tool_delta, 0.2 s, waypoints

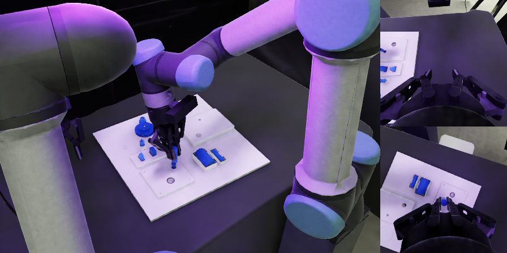R -45 746 768, 19 97 -14, -58 -1 -82, 15. L -321 743 735, 26 88 -40, -85 0 -53, 57. Camera 835, 0 65 76, 100 0 0

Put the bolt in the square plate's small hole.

R510535504500501501485 L500501500500500500501
